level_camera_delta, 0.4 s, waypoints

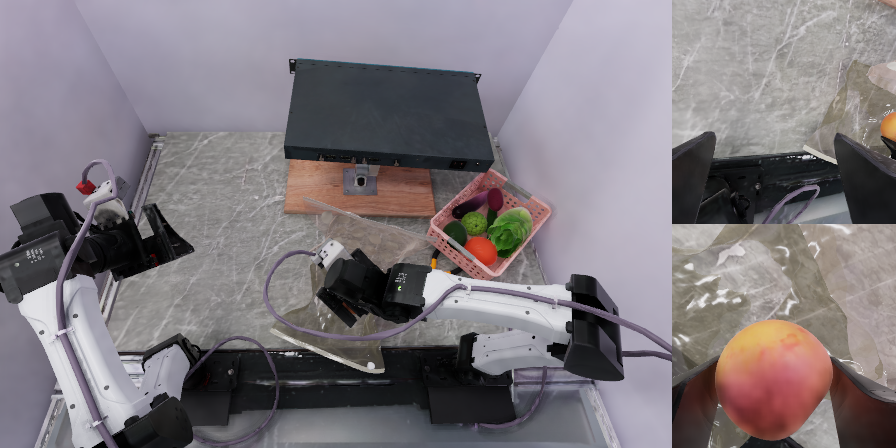R 55 739 267, -32 82 48, 65 -17 74, 76. L -301 595 291, 26 72 64, 89 -43 12, 88. Camera 855, 2 86 52, 100 -2 0

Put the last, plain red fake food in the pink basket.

R601404472489524484460 L500500500500500500501
